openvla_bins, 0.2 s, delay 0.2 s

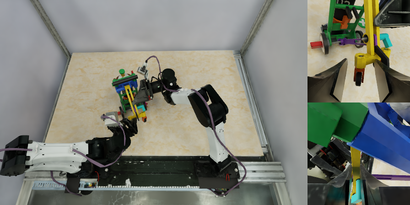R -93 -6 872, -94 28 -18, -20 -4 98, 12. L -111 79 864, 14 -76 63, 90 -16 -40, 49. Camera 946, -4 -49 -87

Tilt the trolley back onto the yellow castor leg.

128 128 128 128 128 128 0 128 128 128 127 127 128 144
